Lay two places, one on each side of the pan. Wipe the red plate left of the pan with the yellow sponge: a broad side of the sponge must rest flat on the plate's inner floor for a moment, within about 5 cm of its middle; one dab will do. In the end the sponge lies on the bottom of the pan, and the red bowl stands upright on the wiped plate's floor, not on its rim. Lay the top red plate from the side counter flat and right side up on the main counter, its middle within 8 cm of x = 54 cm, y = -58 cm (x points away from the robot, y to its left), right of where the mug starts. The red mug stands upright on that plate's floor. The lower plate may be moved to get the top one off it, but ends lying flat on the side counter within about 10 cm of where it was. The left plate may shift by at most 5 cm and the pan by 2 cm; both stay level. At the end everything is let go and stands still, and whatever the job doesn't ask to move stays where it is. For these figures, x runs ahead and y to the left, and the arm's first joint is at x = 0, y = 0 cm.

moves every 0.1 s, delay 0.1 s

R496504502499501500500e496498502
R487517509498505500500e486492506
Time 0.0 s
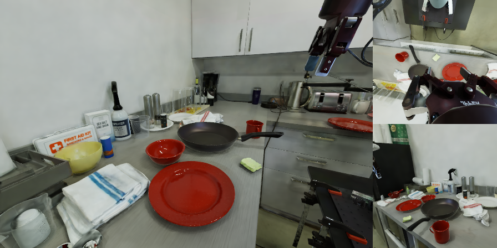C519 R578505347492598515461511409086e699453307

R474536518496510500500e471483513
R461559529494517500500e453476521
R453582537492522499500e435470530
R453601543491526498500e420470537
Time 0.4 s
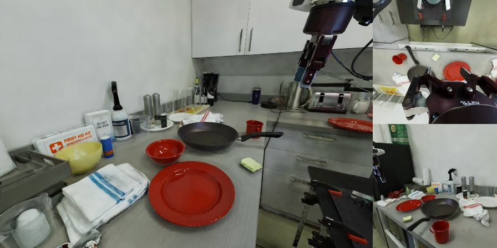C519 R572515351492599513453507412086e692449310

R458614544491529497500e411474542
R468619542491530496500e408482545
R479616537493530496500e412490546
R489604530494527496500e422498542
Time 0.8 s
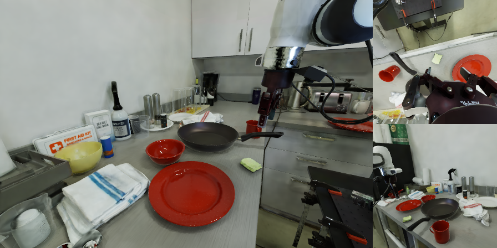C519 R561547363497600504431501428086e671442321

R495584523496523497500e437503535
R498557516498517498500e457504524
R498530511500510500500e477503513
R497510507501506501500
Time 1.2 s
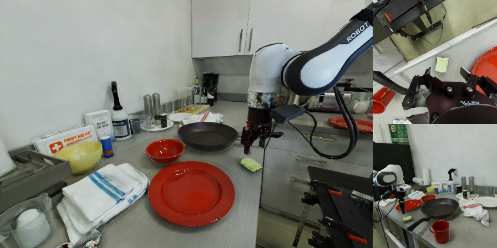C519 R561573368502600499417500444086e652442331

R497499505502503501500
R498495505502502501500
R498495505502502501500
R498495505502502501500
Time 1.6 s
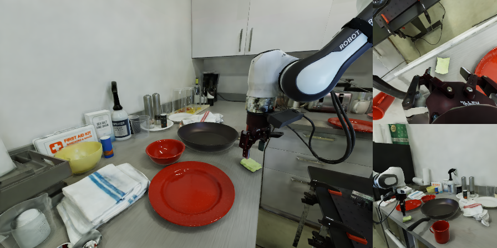C519 R560576369502600498416500446086e649443333

R498495504
R499496503
R500497502
hold
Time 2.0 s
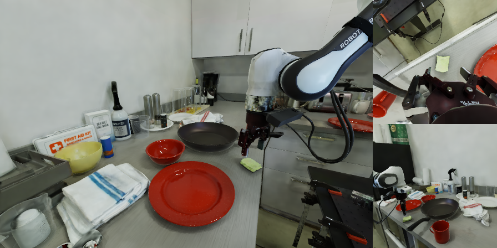C519 R560575370501600500415501447086e650443333

hold
hold
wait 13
R499512501500502500492
R499524502500504500492
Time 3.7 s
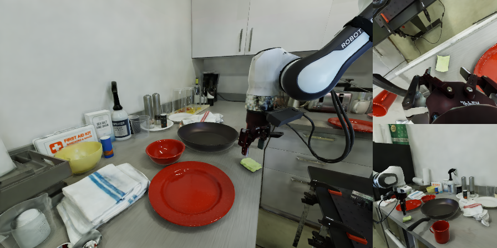C519 R560574370501600500415501447085e650443333

R498535503500504501495
R496542505
R495538505
R494530505
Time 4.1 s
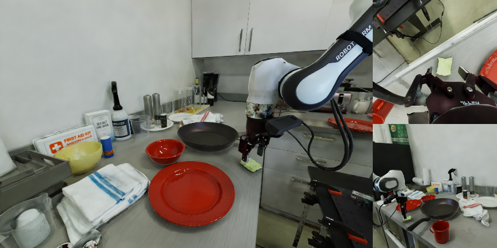C519 R561582370501600500413501450078e646444335

R494519504500501500488
R493510503500501501488
R493505504501500501460
R492502504501500501460
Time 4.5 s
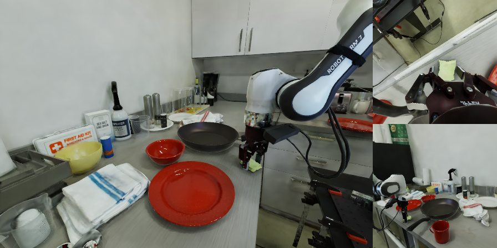C519 R561588370502600499413501450066e641445338

R493502504501500501460
R493502503500501501460
R493501503500501501460
R495501502500500501460
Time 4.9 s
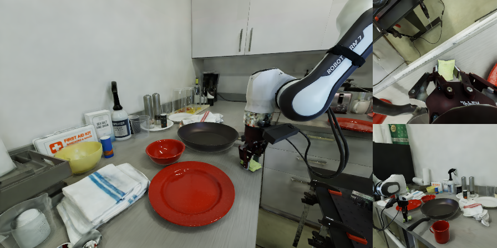C519 R560588371501600500413501450047e641445338

R497500502500500500460
R499500501500500500460
R499494501
R500488501
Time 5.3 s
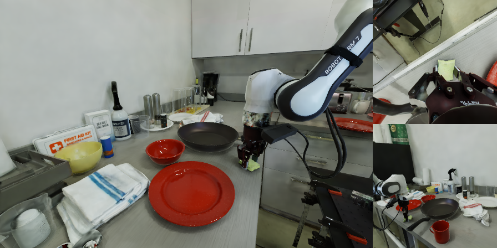C519 R559588371500600500413500450047e641445338

R500472500
R502458499
R505461498
R507469496
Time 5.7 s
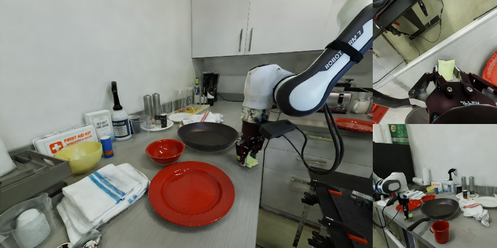C519 R557583372500600501413500451047e642445337

R508482494
R509491493
R509496493498500498490
R509497493498500498490
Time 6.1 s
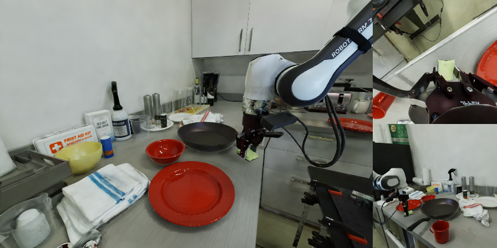C519 R557578373499600502413500451047e646443335

R507496493
R505496494
R503496495
R501498496
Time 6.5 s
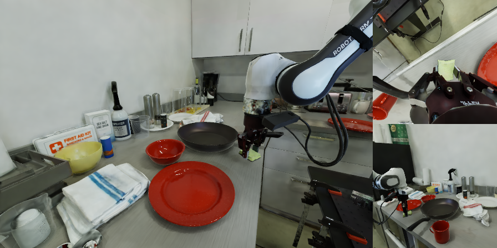C519 R559577372501600501413501451047e647443334

R500499498
hold
hold
R499501501
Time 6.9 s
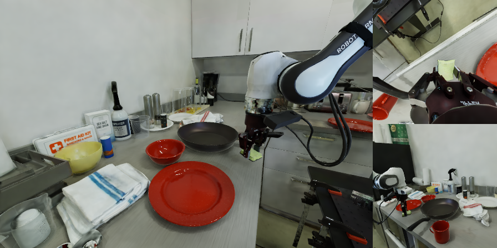C519 R559577371501600501413501451047e648443334

R499501501
R499501501
R499501502
R499501502
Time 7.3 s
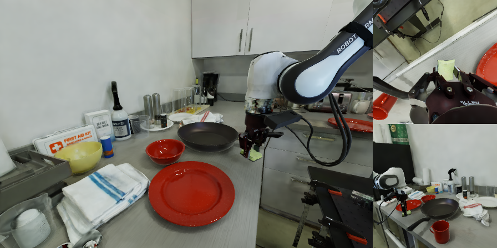C519 R559577371501600500413501451047e648443334

R499501501
R499501501
R499501501
R499501501
R499501501
R499501501
R499501501
R487499495500496500490
R474496488500493500490
R462494482500490500490
R454493477499488500490
R452495475499488499490
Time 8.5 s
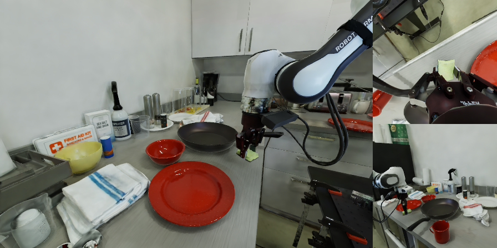C519 R554575368499600501416500445047e646444334

R452497476499489498490
R452499477500490498490
R452500478500490498490
R452502479501490498490
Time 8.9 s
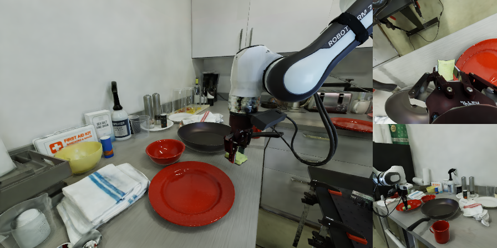C519 R541574361499600499422499437046e639446336

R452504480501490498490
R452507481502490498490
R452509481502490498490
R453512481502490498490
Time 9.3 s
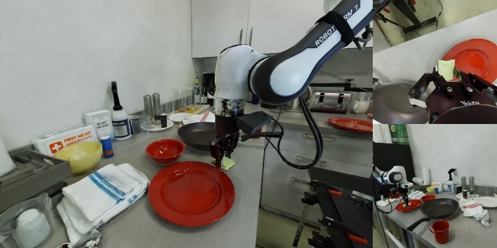C519 R528574354499600498428498430046e630449338

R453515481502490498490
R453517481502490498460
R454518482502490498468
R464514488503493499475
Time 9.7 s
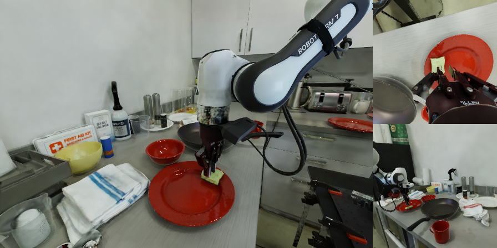C519 R516578347499600498435498424022e620454339

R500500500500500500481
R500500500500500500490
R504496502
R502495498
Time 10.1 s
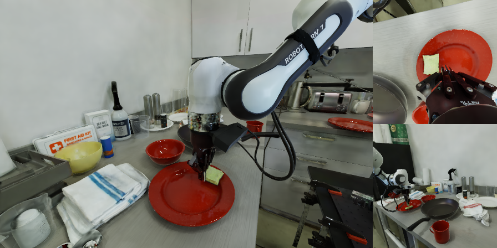C519 R511581346500600497437498422000e615458340

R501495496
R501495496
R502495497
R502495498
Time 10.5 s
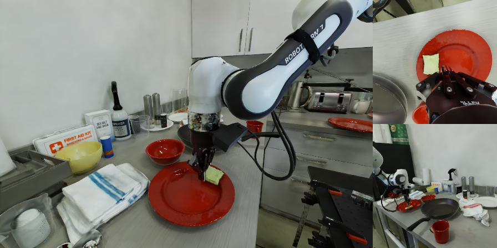C519 R511581346500600497437498422000e615458340

R502496500
R503498501
R504500501
R504501501
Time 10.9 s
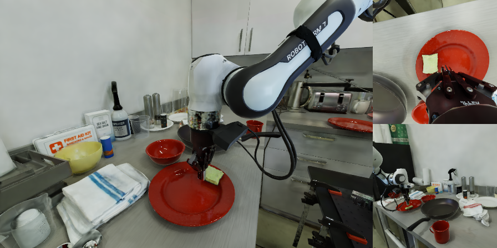C519 R511580345499600497437497422000e616457340

R502501501
hold
hold
hold
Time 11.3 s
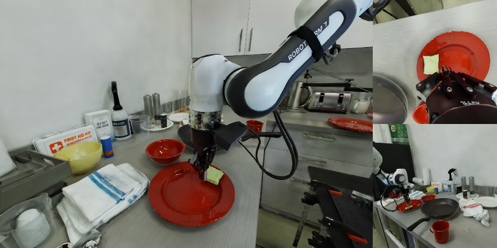C519 R512580345499600497437497422000e616457340

R504494503504501496540
R509487506507501492540
R512485508510502489540
R509484508510502489540
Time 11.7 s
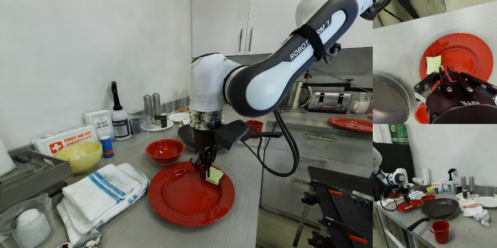C519 R514579346504600500438503422017e617457340

R506487507510502490540
R503492506508502493540
R501495506507503494536
R501497507507503494527
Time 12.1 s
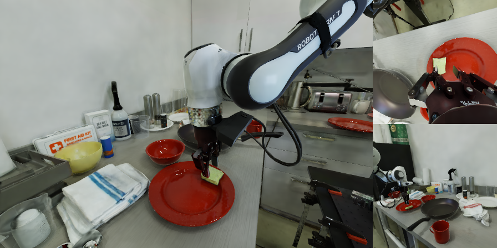C519 R518575348513599508438515423054e617456338

R501497507507502493518
R501497506507502493509
R498499504506502495500
R494502503504502497500
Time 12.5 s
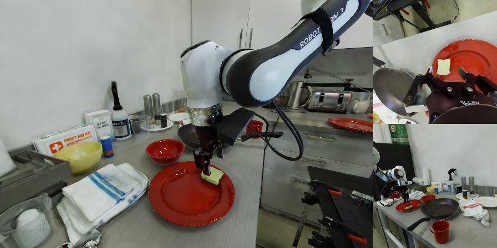C519 R521573350520597513439523424077e617456337

R492504502503502498500
R491505502
R491505501
R491505500
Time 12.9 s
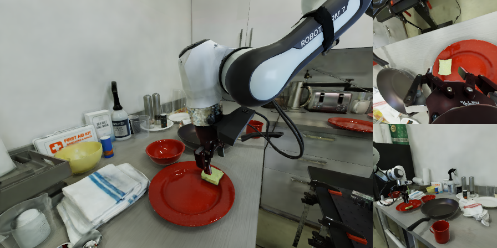C519 R522572350521597515438525425077e616457337

R491505500
R493503500
R496502500
hold
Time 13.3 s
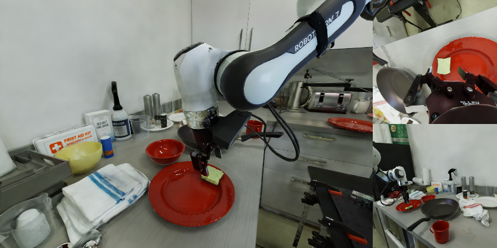C519 R520574350522596516438527426077e614458337

hold
R502498500
R502498500
R502498500
R502498500
R502498500
R502498500
R502498500
R502498500
R502499500
R502499500
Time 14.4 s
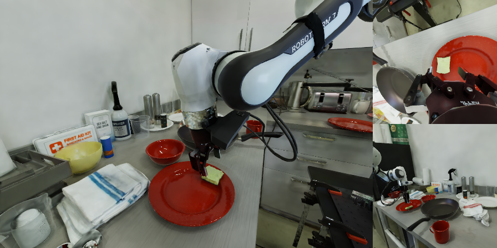C519 R519574350522596516438527427077e613459337

R503500500
R503501500
R502501500
R502501500
hold
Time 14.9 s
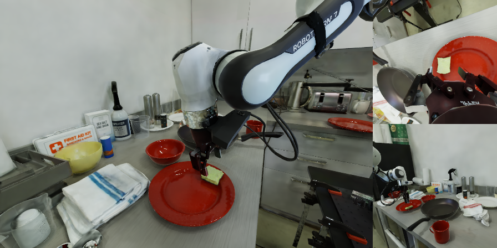C519 R520573350523596516438527427077e614458337

hold
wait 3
R499510502
R500520504
R500529506
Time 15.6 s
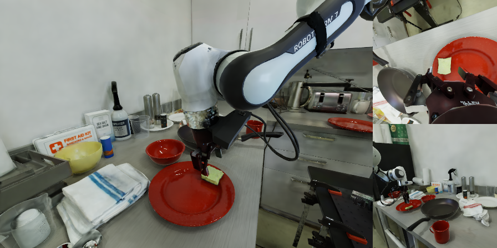C519 R521574351523596516438528427077e614458337

R498536508
R496534508
R495530506
R493521504499499502488
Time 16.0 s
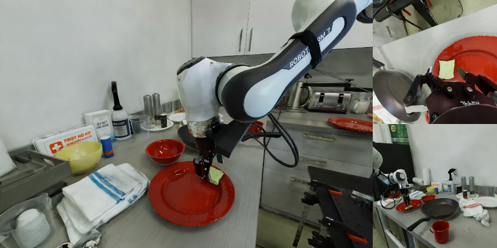C519 R523581352524596516438528426077e613459338

R492514502499499502488
R492509501500499502460
R492507501500499502460
R492506501500499501460
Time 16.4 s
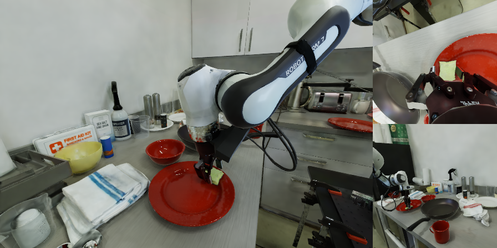C519 R523584353523596516438527426058e611460339

R493506501500499501460
R494505501500500501460
R494504501500500501460
R495502501500500500460
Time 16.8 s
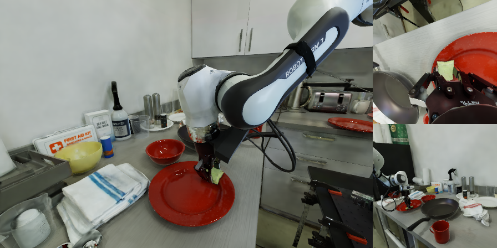C519 R522584353522596516438526426045e611461339

R496501501500500500460
R496495500
R495490500
R494479499
R494470498
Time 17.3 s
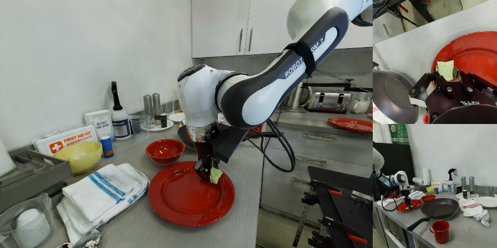C519 R521584353522596516438526426045e611461339

R497472497
R501477496
R504485495
R505490495499500497490
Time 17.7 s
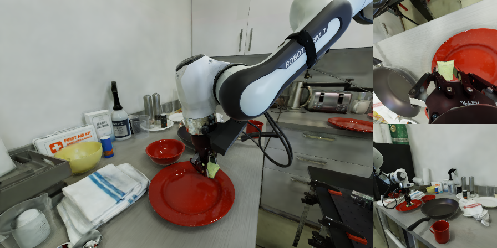C519 R519579354520597517437526427045e612460338

R504493496
R502496496
R501498497
R501499498
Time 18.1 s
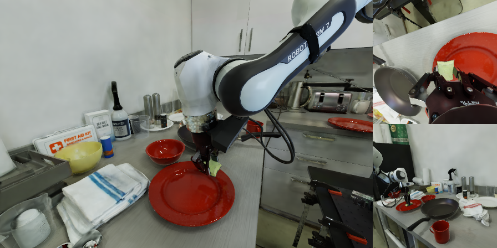C519 R520577353522596517438527426045e613459338

hold
hold
hold
hold
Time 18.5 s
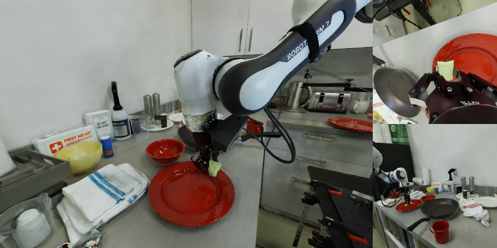C519 R520577352522596516438526426045e613459338

R494500498498493502490
R488501494495487504490
R481503490493481506490
R476505487491478508490
R473509486491476509490
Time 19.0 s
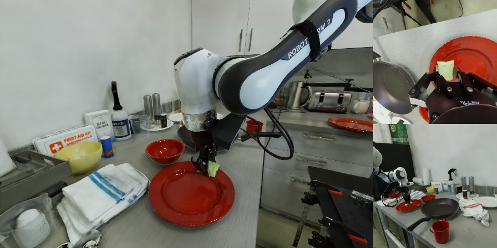C519 R517576350519597514448522418045e613459338

R472513487490475509490
R472518486490475509490
R471523485490475509490
R472525486490476509490
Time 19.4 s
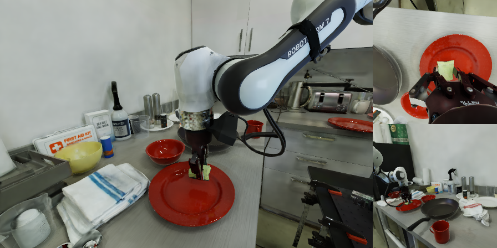C519 R510577346509599509469511406045e612460339

R474524487491479508490
R478520489492484507490
R483519493495490505490
R486517496497495504490
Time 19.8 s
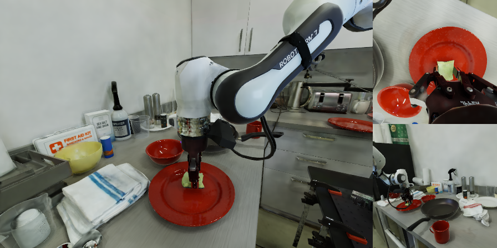C519 R505582343503600502488503401045e610462341

R488517497498498503490
R489517498498499503490
R489514498498499503490
R489514499499499504490
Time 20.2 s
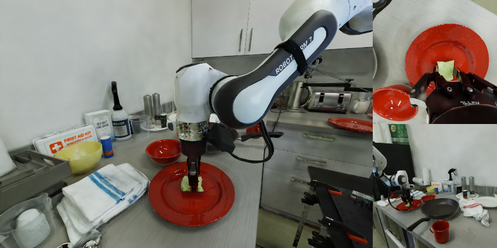C519 R505585342503600501491501400045e609464342

R489515499499500504490
R490514500499500503490
R491514500499500503490
R491513500
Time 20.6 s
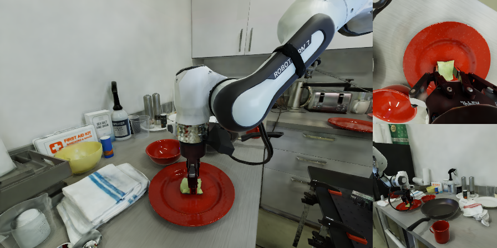C519 R504586342502600501491501400045e608464343

R491513500
R491513500
R491513500
R493513500
R495513500
R497512500
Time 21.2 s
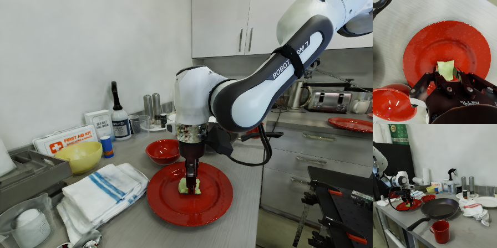C519 R503586342500600500491500400045e608465343

R498512500
R498512500
R502497509500497500490
R505482518500494500490
R508473528500492500490
R512465534500491500490
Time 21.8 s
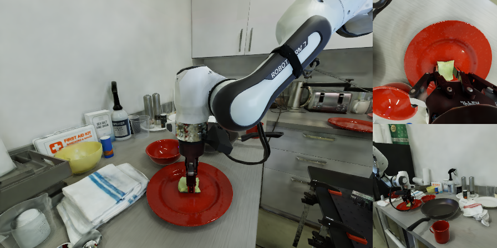C519 R502586344500600500494500400045e609464344

R515459535500491499490
R518457532500490499490
R519459530500490498490
R520462530500490498490
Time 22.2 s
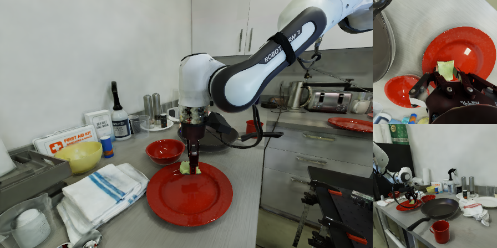C519 R504577356498600500503500400045e613461347

R521466531500490498490
R521469533500491498490
R522474535500491498490
R522477537500491498490
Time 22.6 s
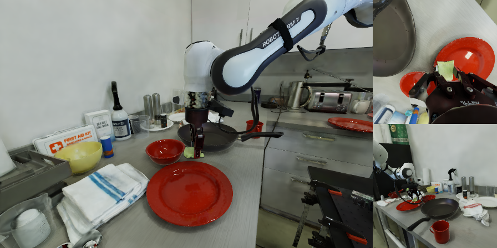C519 R507569367498600500513500401045e618458348

R521481538500491498490
R521483538500491499490
R520486539500492499490
R520488539499492498490
